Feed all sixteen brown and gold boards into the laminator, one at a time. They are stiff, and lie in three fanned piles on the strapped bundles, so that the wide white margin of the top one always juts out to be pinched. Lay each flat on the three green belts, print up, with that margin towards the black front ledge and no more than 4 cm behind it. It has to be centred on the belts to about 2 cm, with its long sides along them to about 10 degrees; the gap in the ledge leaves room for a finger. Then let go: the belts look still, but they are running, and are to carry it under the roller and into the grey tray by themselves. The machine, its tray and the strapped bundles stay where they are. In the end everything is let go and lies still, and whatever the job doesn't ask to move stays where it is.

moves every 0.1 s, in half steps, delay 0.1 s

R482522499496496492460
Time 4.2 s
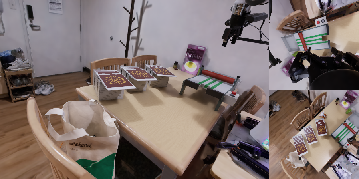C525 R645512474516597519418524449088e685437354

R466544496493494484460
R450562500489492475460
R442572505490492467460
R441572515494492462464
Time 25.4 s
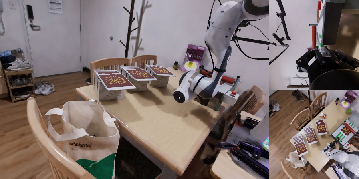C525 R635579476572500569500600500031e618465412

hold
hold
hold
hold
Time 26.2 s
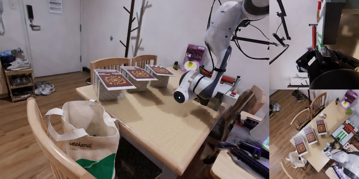C525 R635579477572500569501600500031e618465412

hold
hold
hold
hold
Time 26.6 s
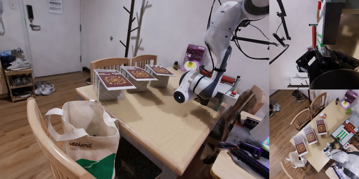C525 R635579477572500569501600500031e618465412

hold
hold
hold
hold
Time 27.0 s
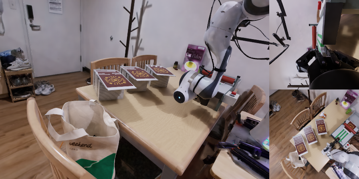C525 R635579477572500569501600500031e618465412

hold
hold
hold
hold
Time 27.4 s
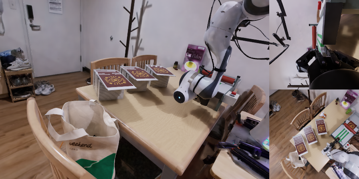C525 R635579477572500569501600500031e618465412

hold
hold
hold
hold
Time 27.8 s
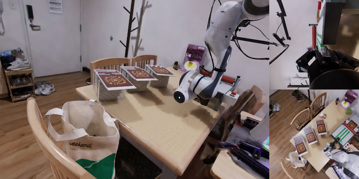C525 R635579476572500569501600500031e617464411

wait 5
R491492490
R479486479
R464466462
R452448450
R436440453498488500500
R424438460496476500500
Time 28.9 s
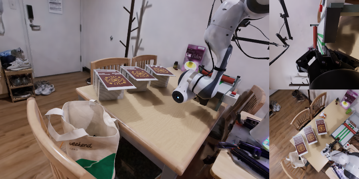C525 R629574472571499570500600501031e617462408

R421448476494464498500
R422458490494454498500
R422470508496446496500
R423482518494442498500
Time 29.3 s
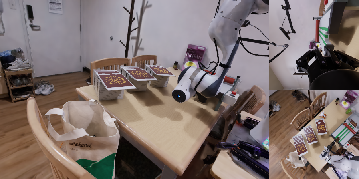C525 R616568469557499582501600501031e618458402

R421496524494442498500
R421504526492442498500
R417508528492442498500
R414512530494442500500
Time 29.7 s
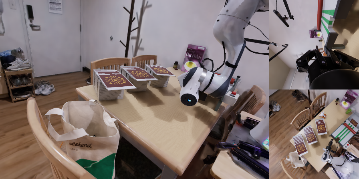C525 R603567474531498595502600501031e620456400

R414516532494442500500
R416520532494444502500
R416524532494448502500
R420528530494452502500
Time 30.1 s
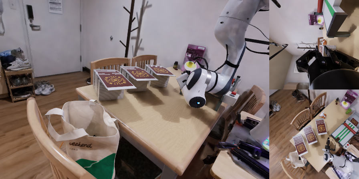C525 R590568479507498600502600502031e620455400

R443526521494466502500
R453532520494474502500
R455534518494478502500
R453536520494480502500
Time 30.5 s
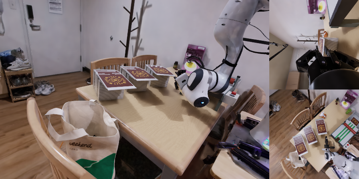C525 R581569482490498599502600502031e620456402

R457536522494484502500
R465536520494488502500
R471534519494492500500
R475532517494496500500
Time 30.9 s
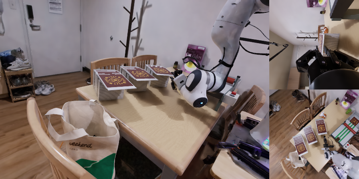C525 R575572485483497598501600503031e619458403

R477532517494496500500
R477530517494496500500
R477530517494496498500
R481530515494496498500
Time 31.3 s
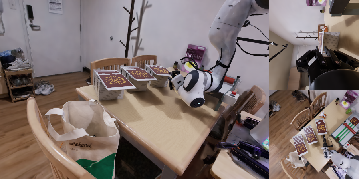C525 R573573486483497598500600503031e617460404

R485526511494496498500
R490524509494496498500
R494522508494496498500
R494522508494496498500
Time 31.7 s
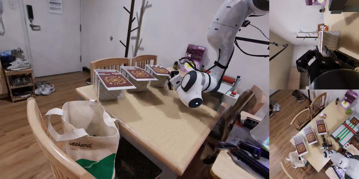C525 R571574487483497598499600503031e616461405

R496520506494496496500
R498516506
R498510504
R498506502
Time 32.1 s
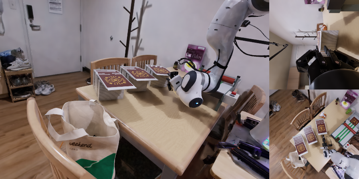C525 R571576488481500598501600500031e616461405

hold
hold
hold
hold
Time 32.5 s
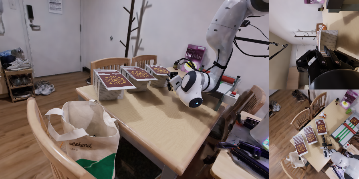C525 R571576488481500598501600500031e616462405

hold
hold
hold
hold
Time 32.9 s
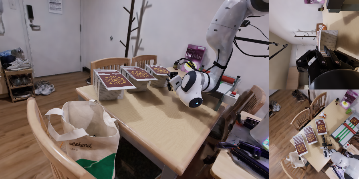C525 R571576488481500598501600500031e616462405

hold
hold
hold
hold
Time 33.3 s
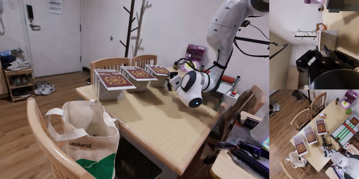C525 R571576488481500598501600500031e616462405

hold
hold
hold
R495498518
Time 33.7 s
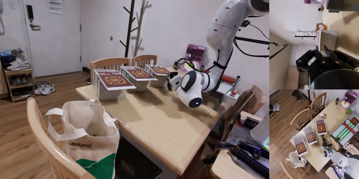C525 R571576488481500598501600500031e616462406

R490498536
R490498548
R491502554
R496504540
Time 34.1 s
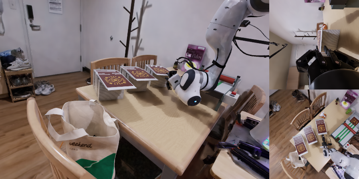C525 R569575492481500598501600500031e617462406

R497508524
R498508510
R498508504
R500508504
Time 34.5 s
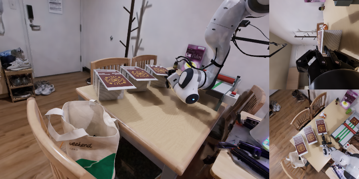C525 R569575495481500598501600500031e617462408

R500506504
R500506504500500500469
R500504504500500500469
R500502502500500502472
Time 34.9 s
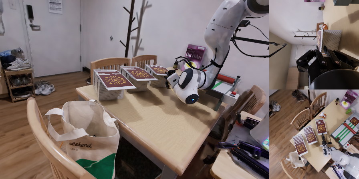C525 R569576495481500598501600500019e617463408

R502500502500500502481
R502500500500500502491
hold
hold
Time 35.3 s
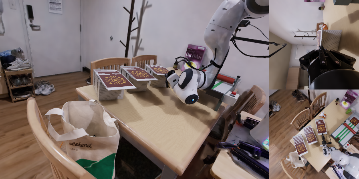C525 R569576495481500598501600500004e616463408

hold
hold
hold
hold
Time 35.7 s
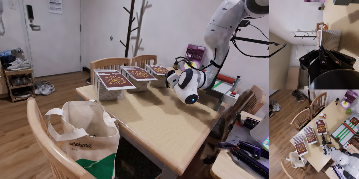C525 R569576495481500598501600500004e616463408

hold
hold
hold
R502488500
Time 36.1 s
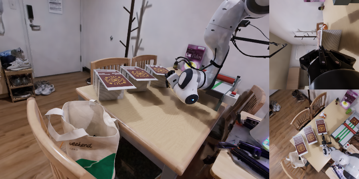C525 R569576495481500598501600500004e617463408

R502478500
R502464492
R503452482
R503456482
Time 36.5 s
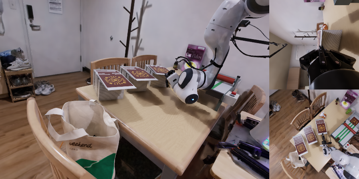C525 R569575496481499598500600501004e617462408

R505464480
R505472482
R505480482
R503482484
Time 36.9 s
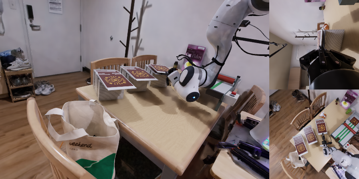C525 R569572495481499598499600500004e619460407

R503484484
R501484486
R500488490
R502492494
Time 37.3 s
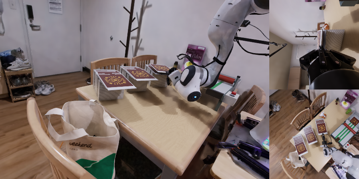C525 R569570494480500598500600500004e620459406

R504498498
R504502500
R502504502
hold
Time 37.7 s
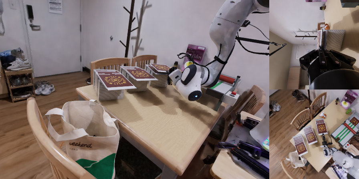C525 R569570493481500598501600500004e620458405

hold
R498502502
R498502502
R498502502
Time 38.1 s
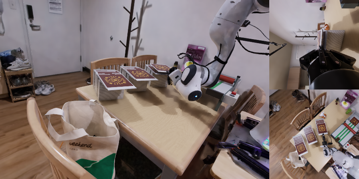C525 R570570493481500598501600500004e620458405

R498502502
R498502502
R498502502
R498502502
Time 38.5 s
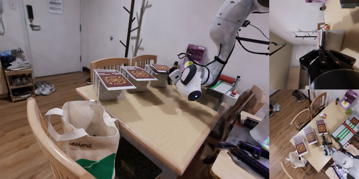C525 R570570493481500598501600500004e620458405

R498502502
R498502502
R498502502
R498502502
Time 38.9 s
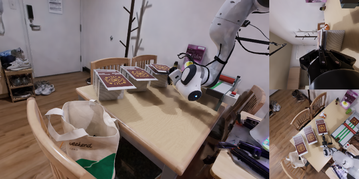C525 R570570493481500598501600500004e620458405

R498504502
hold
hold
hold
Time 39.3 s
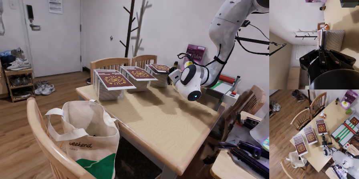C525 R569570493481500598501600500004e620458405

hold
hold
hold
R529490489500512500497
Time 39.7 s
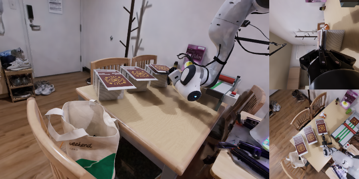C525 R569570493481500598501600500004e620458405

R555480479502524500497
R576474468502534500497
R586464458504538500497
R594462453504538500497
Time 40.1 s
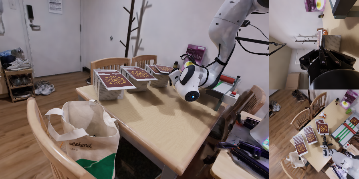C525 R578570491498501600500600499004e619458404

R598462453504540500497
R600462453504540498497
R600462455504540498497
R600462455504540498497
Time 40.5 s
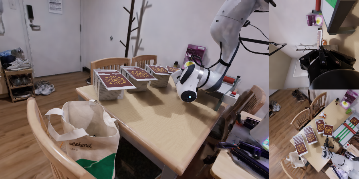C525 R592568484520501598499600499004e620456402

R600464457502540498497
R600466457502540496497
R600468459502540496497
R602472461502540496497
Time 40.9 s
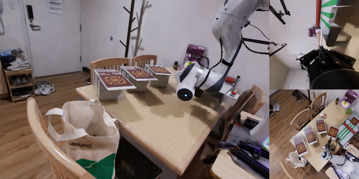C525 R606567478542501591499600499004e620455401

R602476465502542496497
R602484471502542496497
R603490477502542498497
R596506493502538498497
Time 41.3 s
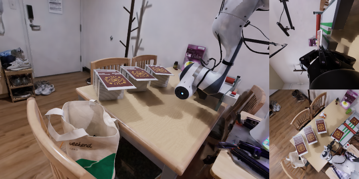C525 R620567472561502579500600498004e621456402

R588518504504532498497
R566518511504522498497
R549528518506514498497
R535530522506506500497
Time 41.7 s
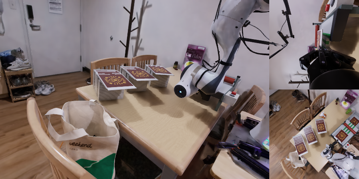C525 R631570472571502571501600497004e621457405

R527530523506504500497
R523528523506502502497
R515520523506500502497
R511518523506498502497
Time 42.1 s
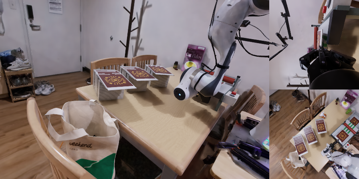C525 R634574473573500568502600497004e619461408

R509518522504496502497
R509518522504496504497
R509518524504496504497
R509518526506496502497
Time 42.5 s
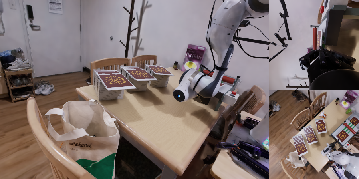C525 R635576473573500568502600497004e618463409

R507516526506496502497
R505512524504494502497
R505508522504494502497
R503502520504494502497
